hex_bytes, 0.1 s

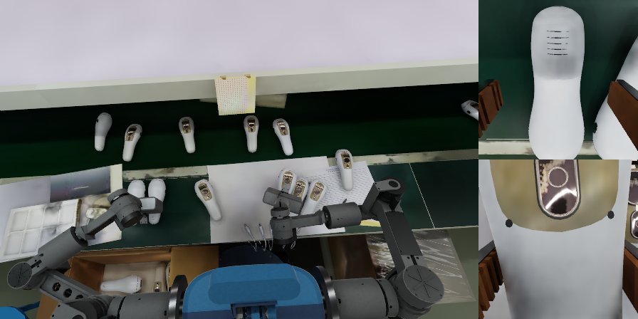R 160 1042 370, 18 85 49, 94 0 -35, 52. L -376 1035 305, -1 99 15, -100 0 -6, 61. Camera 1124, -2 89 46, 100 2 0

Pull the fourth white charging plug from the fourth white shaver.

83C8207EB7D17F184ED6B7F78017C08008008001E1
